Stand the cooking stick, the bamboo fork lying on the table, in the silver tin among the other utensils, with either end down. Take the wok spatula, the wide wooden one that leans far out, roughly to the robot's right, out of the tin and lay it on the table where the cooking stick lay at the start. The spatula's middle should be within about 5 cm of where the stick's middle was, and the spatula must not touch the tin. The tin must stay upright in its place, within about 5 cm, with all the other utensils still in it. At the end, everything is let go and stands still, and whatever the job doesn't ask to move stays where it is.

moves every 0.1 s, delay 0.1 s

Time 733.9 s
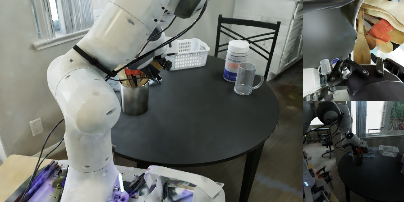C533 R509648556507567573423457547071e511537437

R499499499500501500460
R500499498500501500460
R500499498500500500460
R500499498500500500460
R500499498
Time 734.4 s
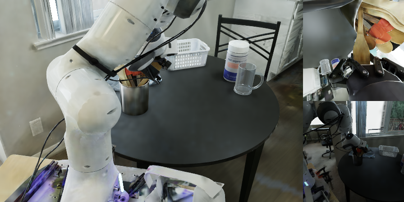C533 R509648556508567574423457547061e510537438

R499499498
R499499498
R499499497
R499499498
R499499498
R500499498
R500499498
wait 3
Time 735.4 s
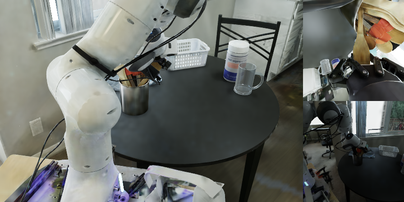C533 R509648556508567574423457547061e510537437

hold
hold
R502487500500500498490
R504475501500500495490
R507463501500500493490
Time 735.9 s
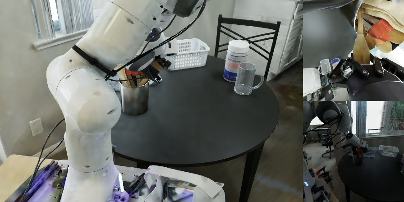C533 R509647556508567574423457547061e509535437

R509456501500500492490
R512455500499500494490
R514456500499500496490
R513453499499500495490
R511450498499500494490e461467479
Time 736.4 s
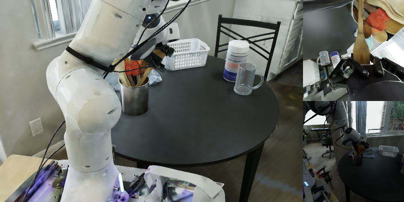C533 R513632557513564576419463546061e501526432

R506441497499501492490e450464477
R502433496499501491490
R496427496499501490490
R492424496500500490490
R490434495499499490490
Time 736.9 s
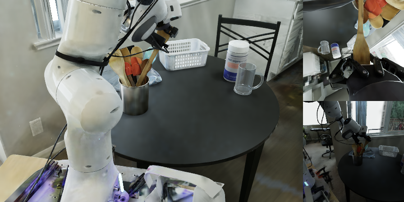C533 R516610558521561576416470546061e487515424

R490446495499499492490
R492468496499499495490
R493486501499498497490
R496500503498497499490
R499508504497497499490
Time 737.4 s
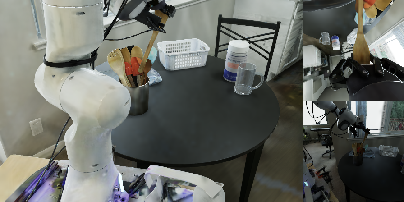C533 R514591555527558577415476547061e471509416

R500510505497498500490
R498508505498498500490
R496506508
R497502509
R500501509
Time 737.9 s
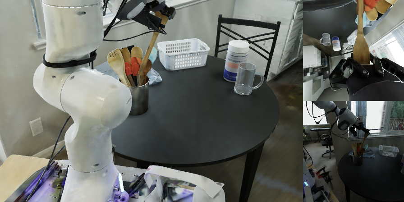C533 R513593555526560576414478547061e470509416

R501501506
R501501504
hold
hold
hold
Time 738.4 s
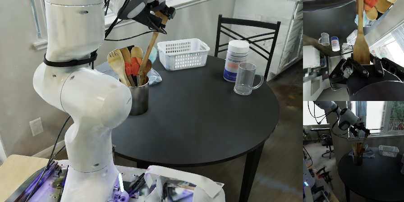C533 R513594557525560576414477546061e472510417

R501498498
R501498498
R501499498
R501499498
R500499498
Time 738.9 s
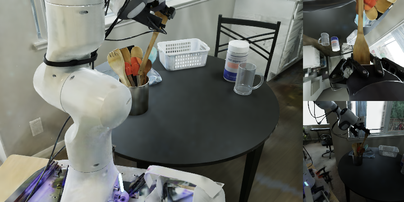C533 R513594557525560576414477546061e472510417

R500499498
hold
hold
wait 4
R504500494496501503490
R507500491495500506490
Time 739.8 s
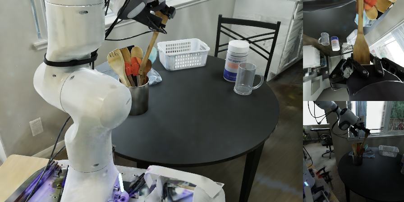C533 R514594557525559576414477546061e472510417

R506500491494500507490
R502498493493502504490
R502503491490502506490
R501509488489504506490
R507517480484506510490
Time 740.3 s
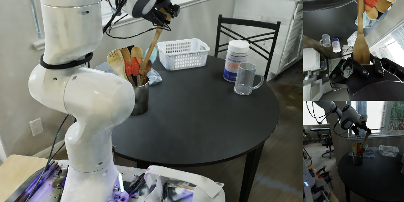C533 R517593556522564573415476547061e471509414

R515528474481508513490
R520534473480508515490
R515525484485506511490
R513529490487505511490
R513535493487505511490
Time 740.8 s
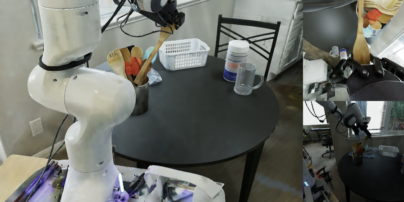C533 R522602547518581556422476558061e473508412

R514543494486505511490
R517548496487505511490
R518551498487504511490
R517553499487504511490e516517539
R513539502491503508490e511515533
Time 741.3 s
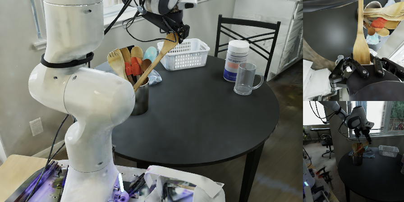C533 R526616541511590542429478567061e476510417

R512539504491502508490
R509541503490501508490
R510546501489501509490
R510537503492500507490
R512540503491501507490
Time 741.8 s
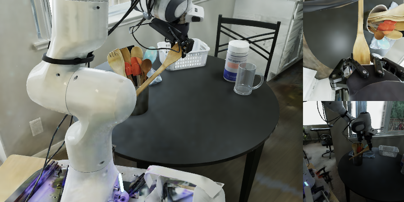C533 R530631538503595530434479572061e480515426

R512542502490501508490
R513547500489502509490
R512538502492501507490
R513541502492501507490
R512543501491501508490
